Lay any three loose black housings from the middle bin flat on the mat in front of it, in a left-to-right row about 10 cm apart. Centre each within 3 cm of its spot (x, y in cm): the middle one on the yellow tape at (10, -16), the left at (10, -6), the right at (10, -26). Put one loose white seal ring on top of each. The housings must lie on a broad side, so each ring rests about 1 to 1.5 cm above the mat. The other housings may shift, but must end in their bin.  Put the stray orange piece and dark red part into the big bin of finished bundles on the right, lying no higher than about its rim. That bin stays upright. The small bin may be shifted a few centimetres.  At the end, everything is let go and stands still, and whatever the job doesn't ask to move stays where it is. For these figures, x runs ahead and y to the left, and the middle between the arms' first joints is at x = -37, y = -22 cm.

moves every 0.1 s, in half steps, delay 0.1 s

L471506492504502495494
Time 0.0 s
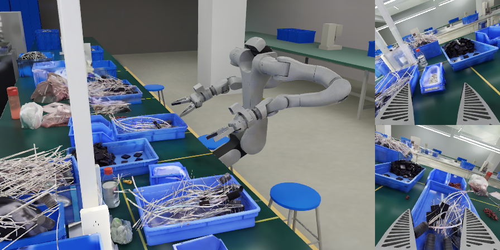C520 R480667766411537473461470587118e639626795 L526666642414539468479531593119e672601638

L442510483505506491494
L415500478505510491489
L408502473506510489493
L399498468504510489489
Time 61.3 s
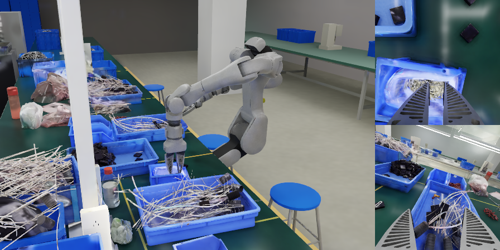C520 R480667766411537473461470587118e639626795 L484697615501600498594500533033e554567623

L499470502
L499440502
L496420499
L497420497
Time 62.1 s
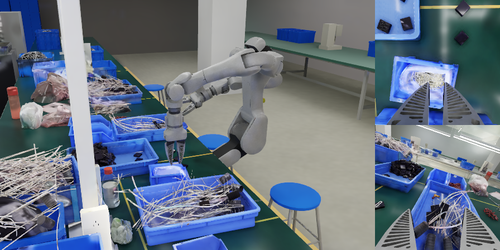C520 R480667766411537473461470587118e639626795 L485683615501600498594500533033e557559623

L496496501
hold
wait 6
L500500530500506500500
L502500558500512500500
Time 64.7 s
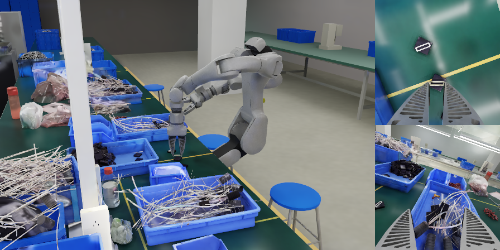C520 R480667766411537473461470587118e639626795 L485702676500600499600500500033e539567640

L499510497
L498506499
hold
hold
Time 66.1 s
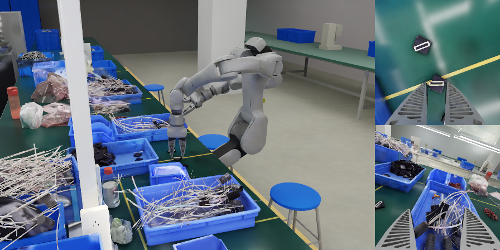C520 R480667766411537473461470587118e639626795 L485704676500600498600500499044e539568641

hold
L499472496
L500446494
L494438476
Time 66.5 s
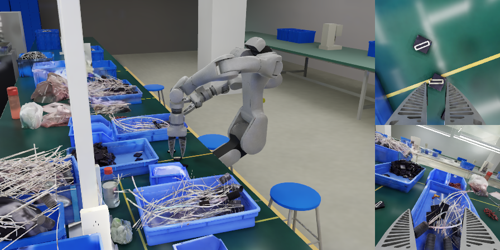C520 R480667766411537473461470587118e639626795 L485703676500600498600500499044e539567641

L490440462
L485442431
L479440405
L475444387
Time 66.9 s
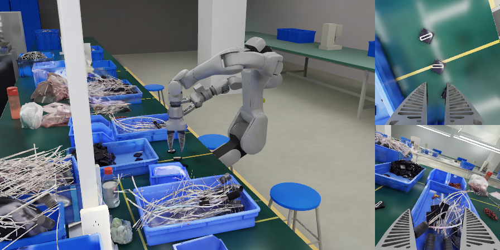C520 R480667766411537473461470587118e639626795 L484690665501600498600499499044e545559636

L473452380502498501500
L473468375502496501495
L472482373501498503495
L475494374502498501494
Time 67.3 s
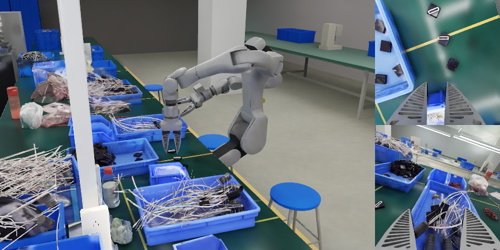C520 R480667766411537473461470587118e639626795 L479682641500600498600500500040e551558630

L479500375500498500494
L484512392500500500494
L486520410501500498494
L490524439501500498494
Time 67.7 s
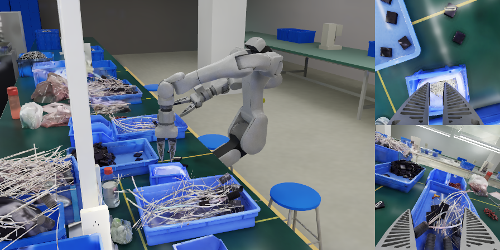C520 R480667766411537473461470587118e639626795 L474682617500600498600500501031e551562628

L492522463500500500494
L497512486500502500494
L499504497502502501494e490498511
L497500503e492494510
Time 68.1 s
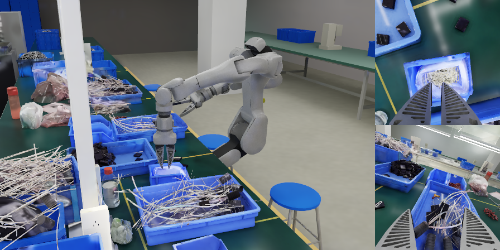C520 R480667766411537473461470587118e639626795 L474686609500600498600500502021e548567629

L492492505
L492494510
L495498509
hold
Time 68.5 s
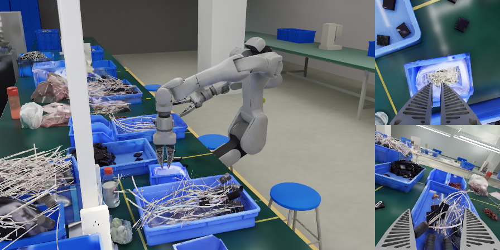C520 R480667766411537473461470587118e639626795 L473686610500600498600500501020e547566630

hold
hold
hold
hold
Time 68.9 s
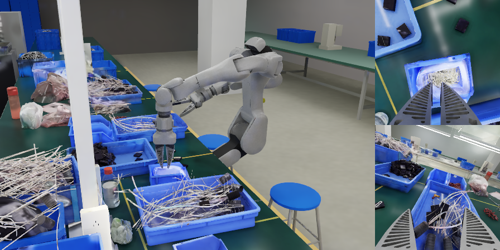C520 R480667766411537473461470587118e639626795 L473686610500600499600500501020e547567630

hold
L500522500
L500546500500504500500
L504554501
L505550498
L503536497
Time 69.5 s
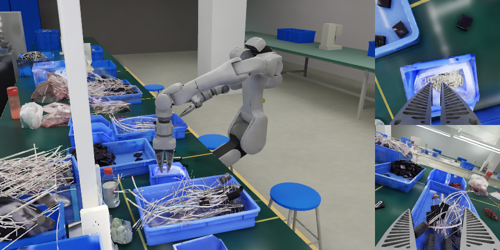C520 R480667766411537473461470587118e639626795 L473693610499600499600501500020e545571631

L503528497
L503516497e489506513
L503510497e489500513
L498502499498500499495
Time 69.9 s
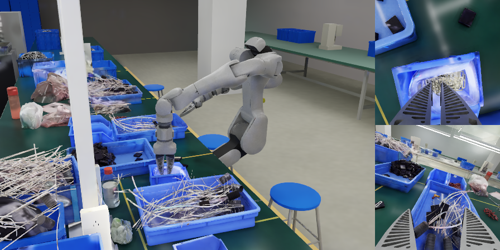C520 R480667766411537473461470587118e639626795 L473698610500600499600500500020e544573632

L500502500498500499495
L500502500500500500494
L503502499500500500495
L503502499500500500495
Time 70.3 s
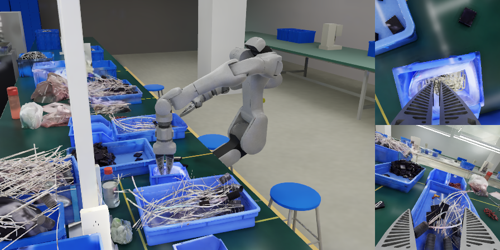C520 R480667766411537473461470587118e639626795 L473698610500600498600500499012e543573633

L502502501500500500495
L500502500500500500495
L500500500500500500495
L500500500500500500495
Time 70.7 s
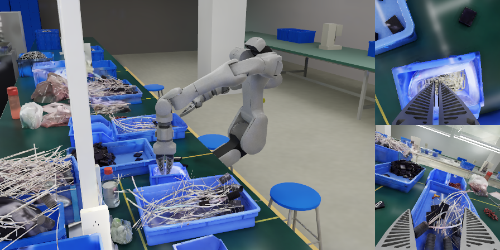C520 R480667766411537473461470587118e639626795 L473698610500600498600500499009e543573633

L500500500500500500507
L500470500
L500440500
L499420497
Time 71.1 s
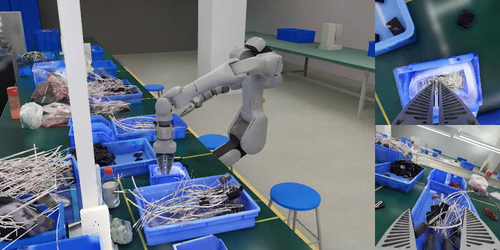C520 R480667766411537473461470587118e639626795 L473696610500600498600500499009e543572633

L499418497
L499448497
L497478497
L501496498
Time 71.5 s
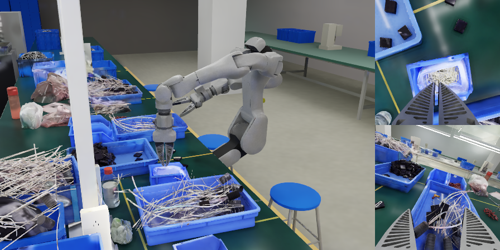C520 R480667766411537473461470587118e639626795 L473683610499600498600501499009e547564632

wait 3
L514498526
L526498552
L537496581
L544494597
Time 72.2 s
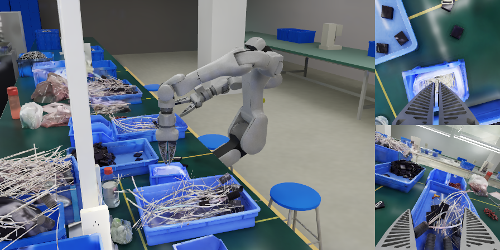C520 R480667766411537473461470587118e639626795 L476683615500600498600500499009e549561630

L549502607
L550510608
L550528603
L550542597
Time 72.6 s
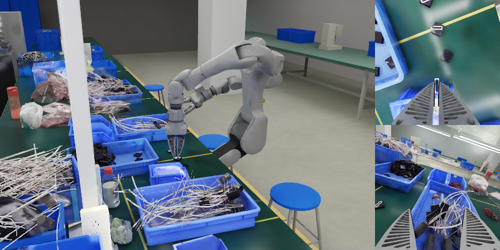C520 R480667766411537473461470587118e639626795 L486685638500600499600500500007e554552629

L538552577498502499495
L531556562499502497495
L519558537
L500500500
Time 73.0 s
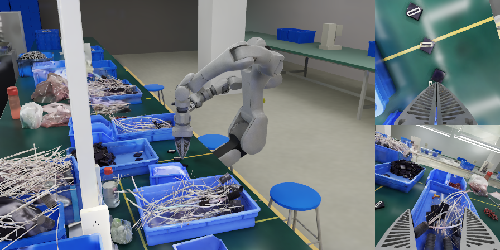C520 R480667766411537473461470587118e639626795 L493695652500600498600500500000e552554631

L500500500
L495504502499500502507
L502510505
hold
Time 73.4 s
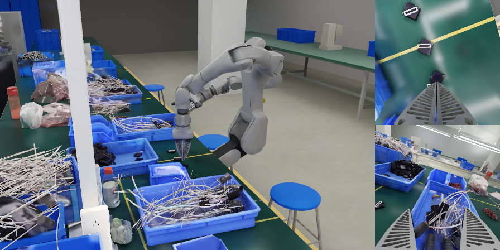C520 R480667766411537473461470587118e639626795 L494696652501600498600499500000e551555632

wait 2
L483498481499502502514
L467496461501502503513
L466496454499502502516
L474498459500502500508
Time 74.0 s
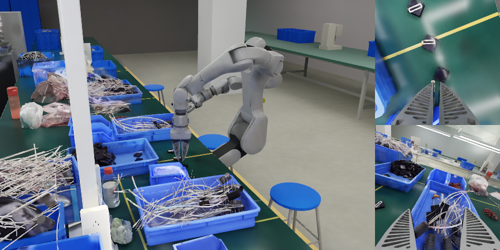C520 R480667766411537473461470587118e639626795 L490696649500600498600500499013e551556631

L487500476500502500504
L496502488
L500502494
L500502494
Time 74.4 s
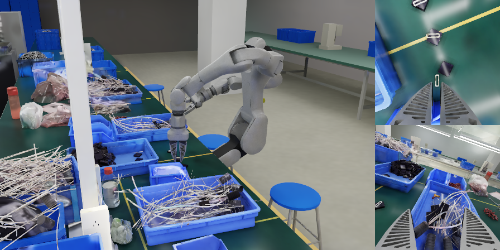C520 R480667766411537473461470587118e639626795 L487695645499600499600501498018e550557631

L500502494
L500502494
hold
hold
hold
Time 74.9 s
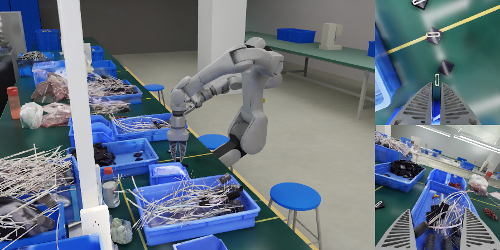C520 R480667766411537473461470587118e639626795 L487696645499600498600501498018e550557631

hold
L502522501
L502544501
L501550503
L501546503
L499534502
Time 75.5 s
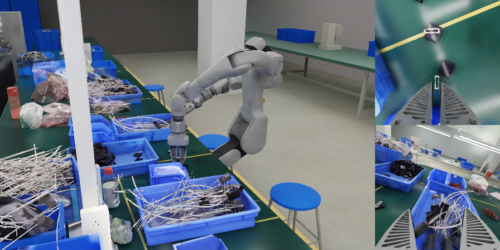C520 R480667766411537473461470587118e639626795 L487703644499600498600501498018e548561631

L499526502
L499516502
L499508502
L497504501500500500495
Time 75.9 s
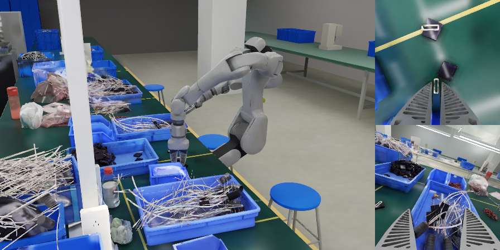C520 R480667766411537473461470587118e639626795 L488707644500600498600500498018e547564632

L497502501500500500495
L497502501500500500494
L499502502500500500495
L500502500500500500495
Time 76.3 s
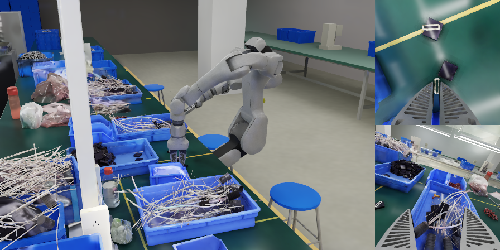C520 R480667766411537473461470587118e639626795 L487707644500600498600500498012e546564632

L501500503500500500495
L501500503500500500495
L502500501500500500495
L502500501500500500495
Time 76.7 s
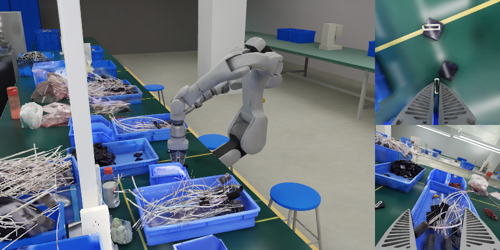C520 R480667766411537473461470587118e639626795 L487707644500600498600500498009e546564632

L501480503500500500507
L500460500
L498450499e522476487
L498448499e522476487
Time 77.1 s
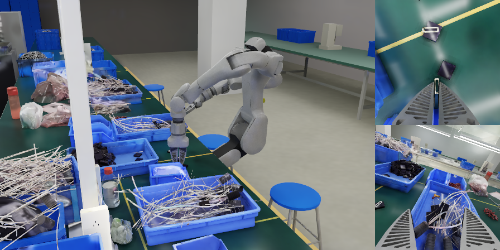C520 R480667766411537473461470587118e639626795 L488703645500600498600500497009e548562631

L496468499
L494484500
L496494501
L496496501
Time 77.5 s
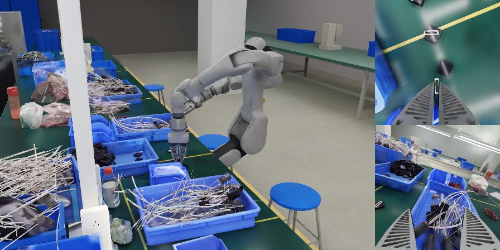C520 R480667766411537473461470587118e639626795 L488698644500600498600500498009e550559630

L496496501
L497496501
L497496501
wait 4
L513502522
L529504542
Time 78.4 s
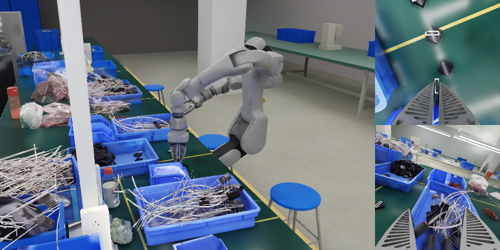C520 R480667766411537473461470587118e639626795 L488698645500600498600500498009e550559630

L531510549
L527516542
L518522526
L512528515
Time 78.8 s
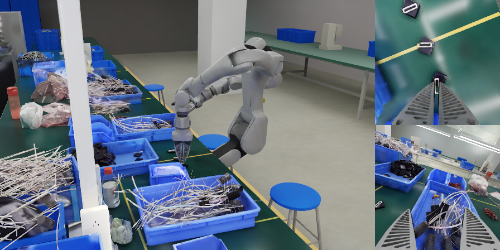C520 R480667766411537473461470587118e639626795 L493700653499600498600501498009e550558630

L504524506
L503520503
L499512502
L499506502
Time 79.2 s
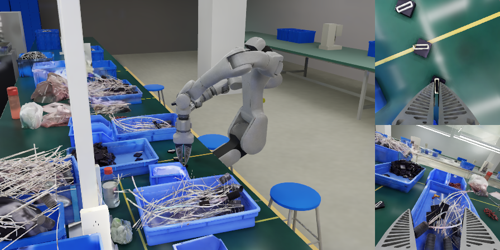C520 R480667766411537473461470587118e639626795 L494704654500600498600500498009e549560631

hold
hold
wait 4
L500500500500500500514
L500500500500500500511
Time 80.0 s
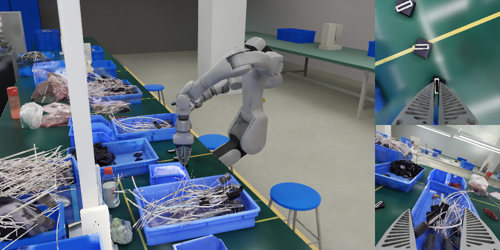C520 R480667766411537473461470587118e639626795 L494704654500600498600500498011e549561631

L500500500500500500506
hold
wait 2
L502476501
L502452501
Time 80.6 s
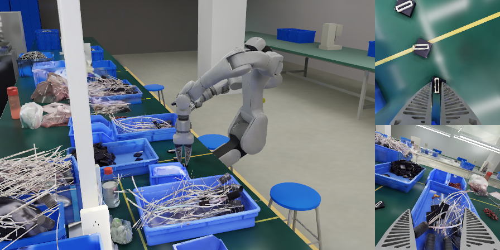C520 R480667766411537473461470587118e639626795 L494704654500600498600500498019e549560631

L513424498500500500512
L524406498499500502512
L536402494499500502527
L546406491500500500521e572452471
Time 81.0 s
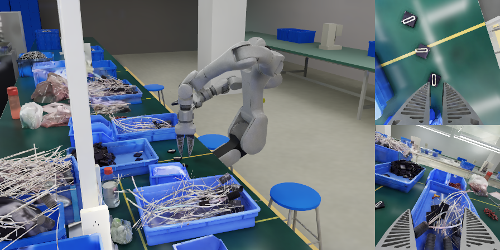C520 R480667766411537473461470587118e639626795 L496692655500600499600500498029e554553629

L543418494500500500524e567464473
L532428494499500502515
L524446494497500501514
L517462493497500501508
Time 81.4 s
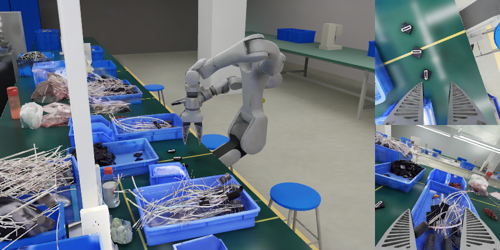C520 R480667766411537473461470587118e639626795 L505674654500600499600500497063e567544625

L512482496
L506494496
L506500496
L505502498
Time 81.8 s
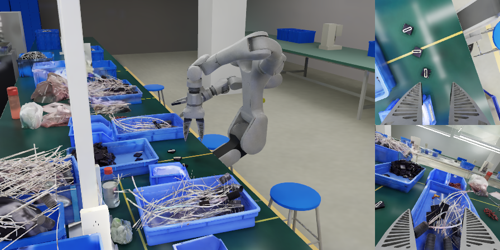C520 R480667766411537473461470587118e639626795 L507671654499600498600501497069e570542624

L505502498
L505502498
L505500498
hold
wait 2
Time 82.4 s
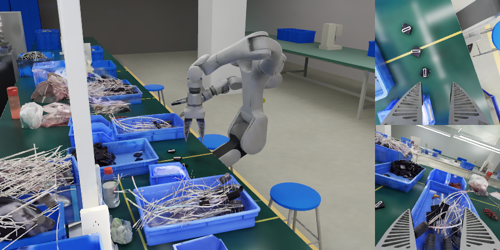C520 R480667766411537473461470587118e639626795 L507671654500600498600500497069e571542624

hold
hold
hold
hold
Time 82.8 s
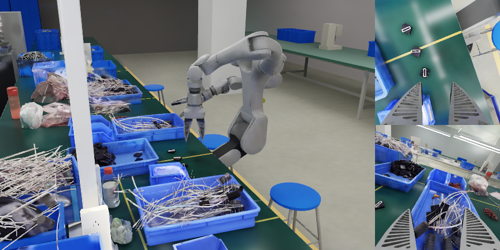C520 R480667766411537473461470587118e639626795 L507671654500600498600500498069e571542624

hold
hold
hold
hold
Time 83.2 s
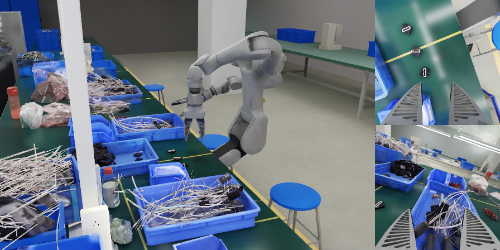C520 R480667766411537473461470587118e639626795 L507671654500600498600500497069e571542624

hold
hold
hold
hold
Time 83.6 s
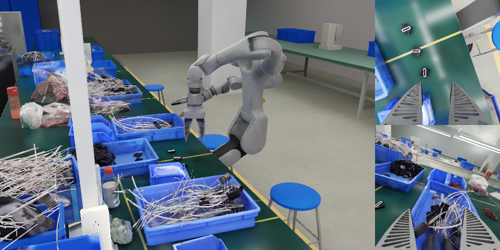C520 R480667766411537473461470587118e639626795 L507671654500600498600500497069e571542624

done
